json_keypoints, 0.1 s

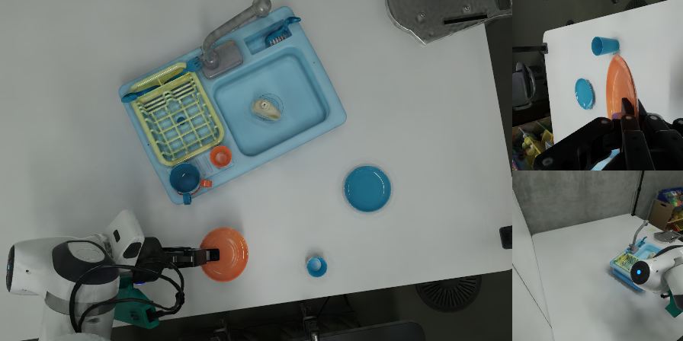R 392 58 169, -13 -77 -62, 7 62 -78, 6. Camera 459 -38 1154, 7 -1 -100, -17 -99 0
{"arm": {"points": [407.7, 150.6, 243.0, 391.4, 49.8, 178.7, 393.2, 65.7, 158.5]}}

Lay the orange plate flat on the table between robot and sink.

{"arm": {"points": [406.3, 148.6, 191.6, 392.8, 48.6, 125.9, 394.4, 60.8, 110.1]}}
